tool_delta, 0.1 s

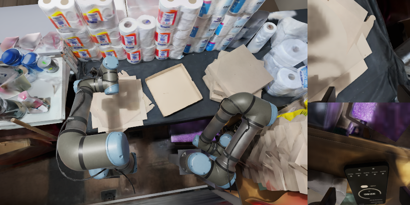R 643 1325 148, 50 83 24, -43 0 90, 88. L -330 1036 472, -45 89 9, -84 -46 29, 87. Camera 1205, 2 96 29, 100 -3 0

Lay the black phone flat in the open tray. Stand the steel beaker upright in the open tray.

R500500500500500500499 L507546503496498507501
